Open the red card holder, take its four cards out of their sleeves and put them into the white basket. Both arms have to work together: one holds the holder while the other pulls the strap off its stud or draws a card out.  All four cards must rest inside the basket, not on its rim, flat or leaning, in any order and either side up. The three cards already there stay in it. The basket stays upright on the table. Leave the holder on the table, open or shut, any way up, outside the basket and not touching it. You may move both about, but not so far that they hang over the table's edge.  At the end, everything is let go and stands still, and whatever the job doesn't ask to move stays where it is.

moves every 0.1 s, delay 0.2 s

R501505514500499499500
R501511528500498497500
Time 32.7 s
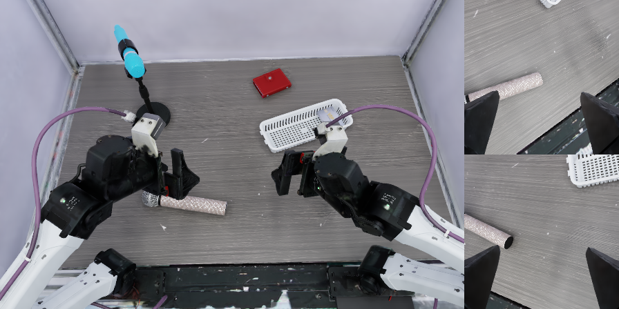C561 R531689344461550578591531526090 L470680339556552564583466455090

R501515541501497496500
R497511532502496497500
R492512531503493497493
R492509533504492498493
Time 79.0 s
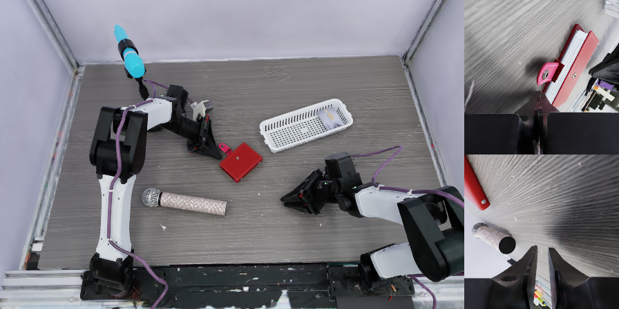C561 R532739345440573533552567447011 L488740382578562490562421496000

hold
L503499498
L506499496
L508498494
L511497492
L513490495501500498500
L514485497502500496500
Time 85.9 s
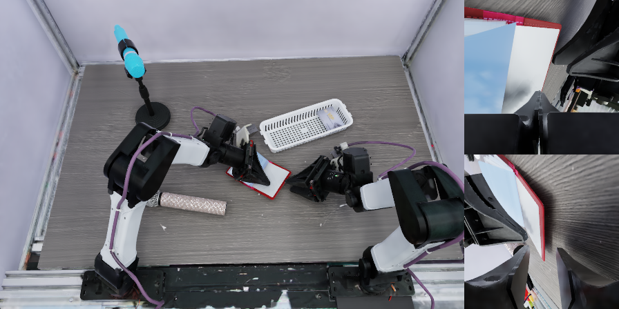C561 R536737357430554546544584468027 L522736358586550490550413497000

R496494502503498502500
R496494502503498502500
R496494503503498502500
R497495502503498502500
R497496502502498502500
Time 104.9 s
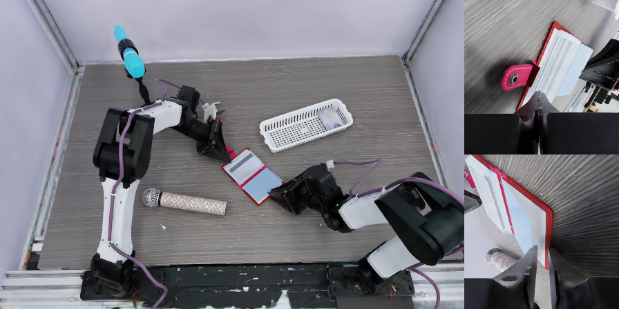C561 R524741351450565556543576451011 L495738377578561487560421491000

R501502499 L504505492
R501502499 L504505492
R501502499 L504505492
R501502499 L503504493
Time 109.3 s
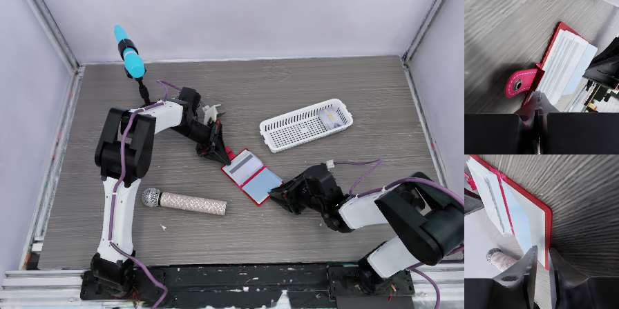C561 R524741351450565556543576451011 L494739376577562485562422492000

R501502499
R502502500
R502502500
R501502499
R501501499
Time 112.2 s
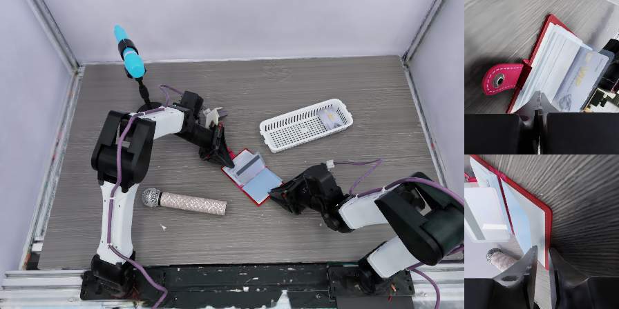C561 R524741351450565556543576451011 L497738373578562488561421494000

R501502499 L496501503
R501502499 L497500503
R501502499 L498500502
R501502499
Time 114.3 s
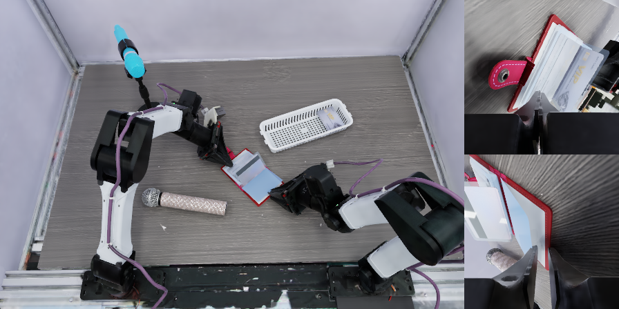C561 R524741351450565556543576451011 L495737375577562489562422496000

R501502499 L503479496500503499500
R502502500 L507477493501503499500
R502502500 L510474492502503498500
R502502500 L514474490502503498500
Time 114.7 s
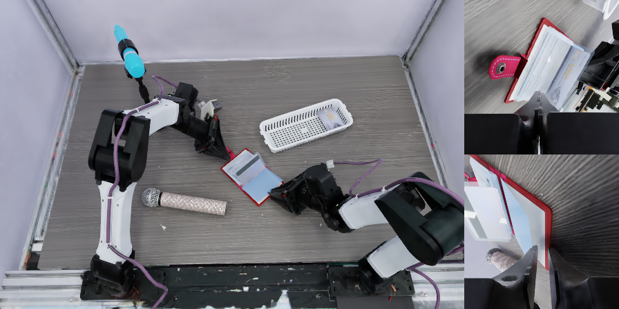C561 R524741351450565556543576451011 L494733377577563489563422497000

R501502499 L518477489502502498500
R500502499 L519483487
R500502498 L518489487
R501502499 L514495488
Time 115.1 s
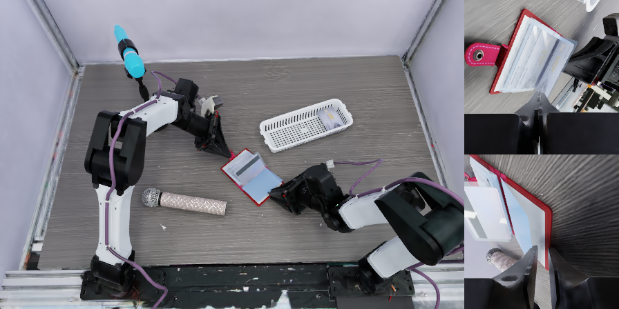C561 R524741351450565556543576451011 L496727376577562489562422496000

R501502499 L512499488
R502502500 L512501488
R501502499 L510500489
R501502499 L509498492
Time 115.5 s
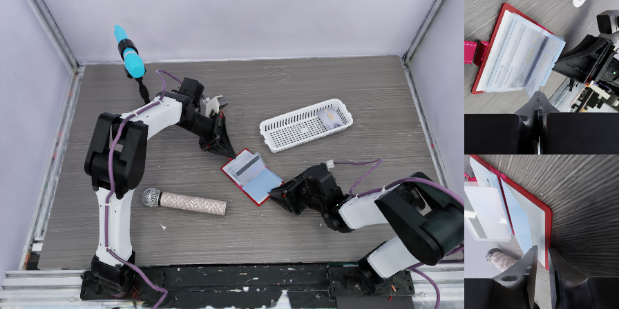C561 R524741351450565556543576451011 L499725374577562489562422496000

R501502499 L507498494
R501502499 L506498495
R501502499 L505499494
R501502499 L505499494
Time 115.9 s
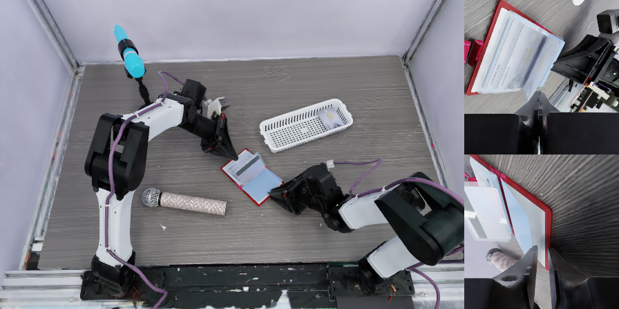C561 R524741351450565556543576451011 L500725373577563489563422496000

R501502499 L505499494
L504498497
L503499499
R501502499
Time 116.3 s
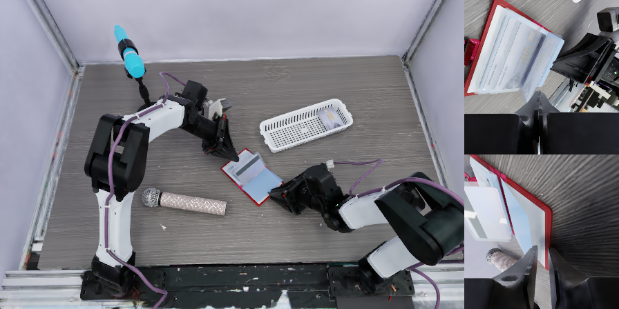C561 R524741351450565556543576451011 L501725372577562489562422495000

R501502499
R501502499
R501502499
R501502499 L505501495
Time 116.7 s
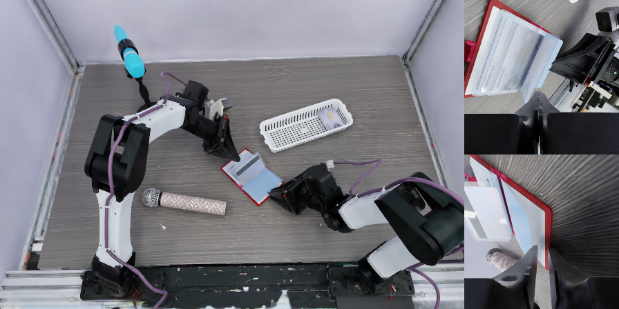C561 R524741351450565556543576451011 L501725372578562489562422494000

R501502499 L510502491
R501502499 L509506492
R501502499 L507508495
R501502499 L501510502
R501502499 L497512505
R501502499 L495514506
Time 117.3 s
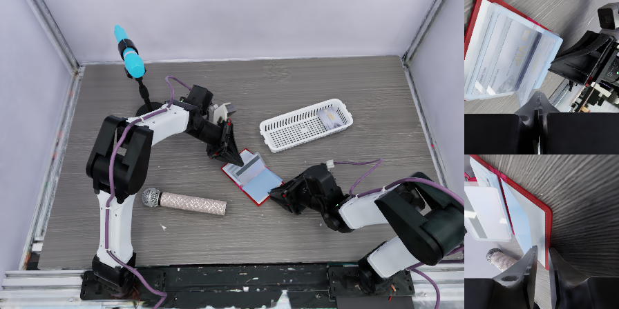C561 R524741351450565556543576451011 L503727369578562487562421495000

R501502499 L493517507
R501502499 L491520507
R501502499 L490524506
R501502499 L490524505
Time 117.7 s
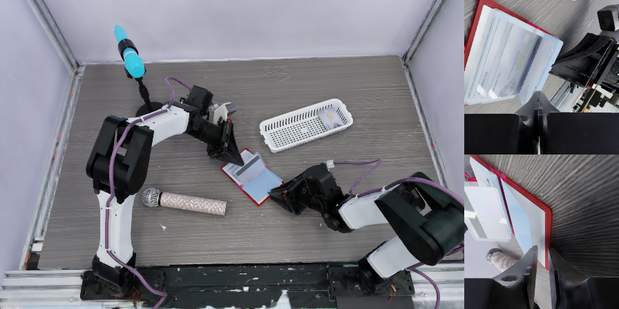C561 R524741351450565556543576451011 L504727369578561489561421493000

R501502499 L490525504
R501502499 L490524503
R501502499 L491523503
R501502499 L490524503
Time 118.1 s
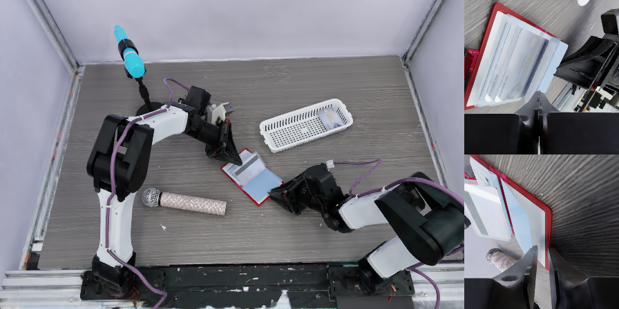C561 R524741351450565556543576451011 L502729371578562490561421494000

R501502499 L490525503
R501502499 L490525503
R501502499 L491522502
R501502499 L493519500
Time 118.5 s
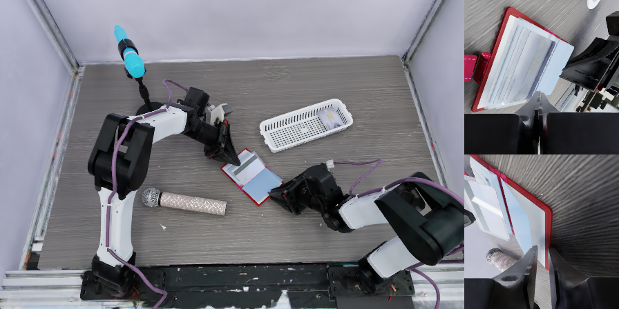C561 R524741351450565556543576451011 L501732372578562490562421494000

R501502499 L494516500
R502502499 L495515499
R502502500 L495515499
R502502500 L495516499
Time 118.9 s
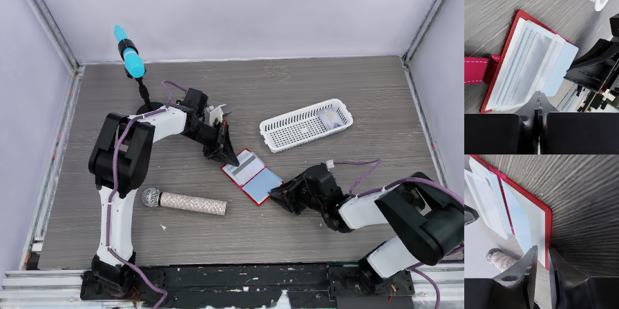C561 R524741351450565556543576451011 L500733372578562490562422494000

R501502499 L495514499
R501502499 L496510499
R501502499 L499503500
R501502499
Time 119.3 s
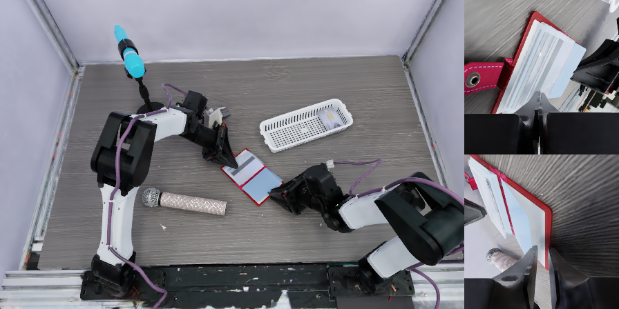C561 R524741351450565556543576451011 L499736372578562488562422495000

R500502498
R501502499
R501502499
R505497497499499499500 L499501501
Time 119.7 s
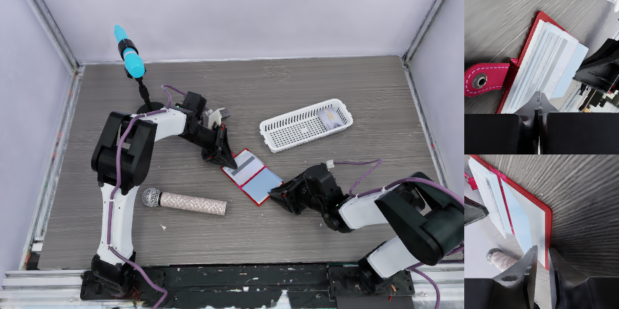C561 R524741351450565556543576451011 L499737372578562488562421494000

R508493493499497499500 L497503501
R507485493500497500506 L496506501
R504476494501497502506 L495508501
R492472502503497505500 L494510501
R482469512505497508500 L493512501
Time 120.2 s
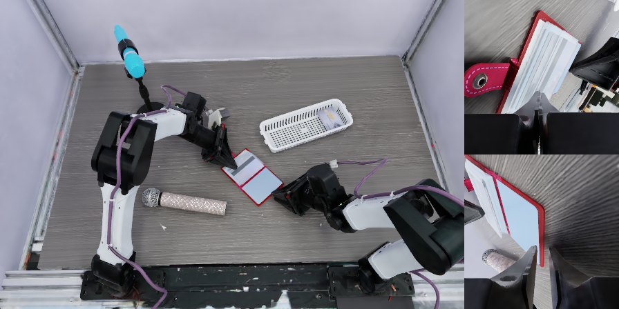C561 R527740350452568555546573450014 L499737372578561488561421494000

R472470524507498510500 L493512501
R466471533508498511500 L494512501500500503500
R462472538508499511500 L494512500500499504500
R462473537509499511500 L494512500500499504500
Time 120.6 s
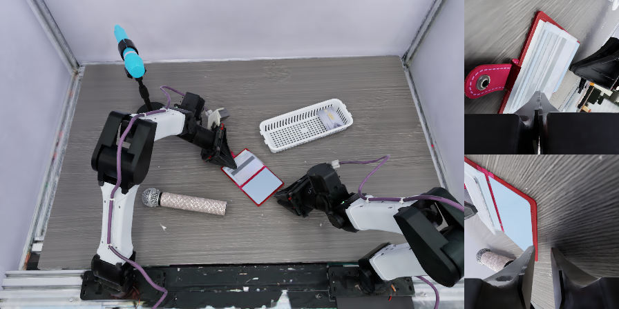C561 R528740349454572552549570448016 L499737372580559487559419494000

R467473530509499511500 L494512500501499505500
R470476526509499511500 L494512500501499505500
R472479525509499510500 L495512499500499505500
R471481525509499510500 L496512499500500505500
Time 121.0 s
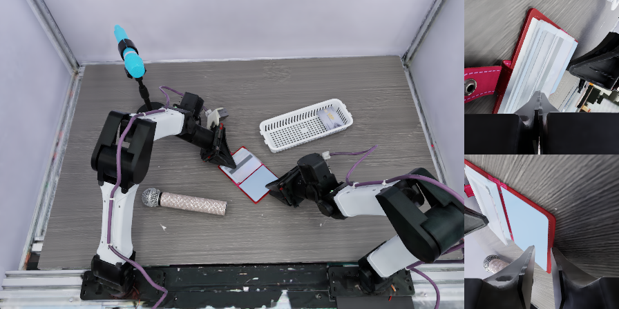C561 R523740355453571552548570448016 L498737372580558487558419494000

R473483524508499509500 L497511498499500505500
R500500500500500500500 L500500500500500500500
R500500500
R504496497
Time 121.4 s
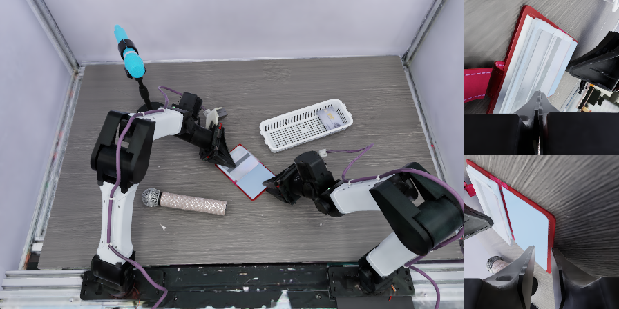C561 R520740358452570553547571449016 L497737373580558488558419494000

R503496497
R505489495 L500496500
R504483494 L500492500
R502475495504499506500 L499489501499499502500
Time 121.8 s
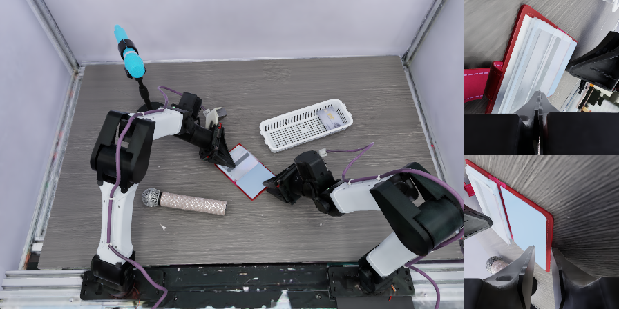C561 R521740357453571553548571448016 L497737373580558488558419494000

R498469498508497511500 L497485503499498504500
R492469504509497513500 L498485504500498503500
R487469508509497513500 L498485504500498503500
R483469511509497513500 L499486504
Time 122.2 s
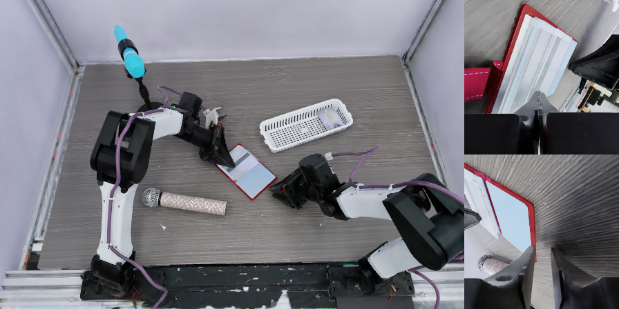C561 R526740353456574551551567447016 L497737373580559488559419495000

R482469511509497513500 L499485504
R482469511509497513500 L499485504
R482469511509497513500 L499485504
R483470512509498512500 L500486504
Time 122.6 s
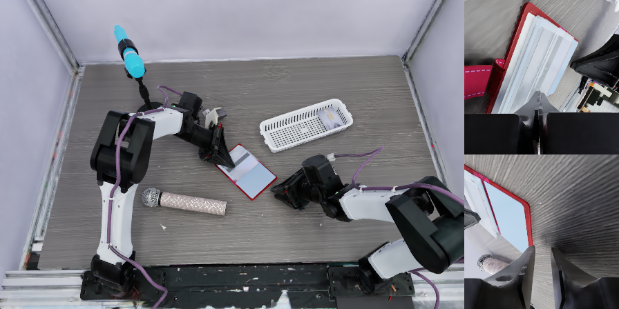C561 R526740353456574551551568447016 L497737373579560488560420495000

R485473513509498511500 L502486505
R488479512507500508500 L504487505502500498500
R492486509505500506500 L505487505502500496500
R495490507503501503500 L505487504502500495500
